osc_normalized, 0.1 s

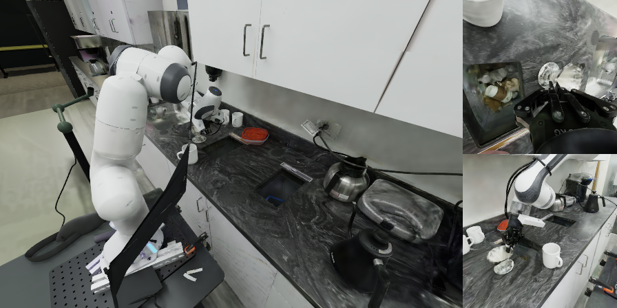R 532 367 76, -1 49 -87, 0 87 49, 8. Camera 3 -516 661, 53 60 -60, 75 -66 1

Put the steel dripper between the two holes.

[0.005, 0.001, 0.055, 0.000, 0.000, 0.000, 1.00]
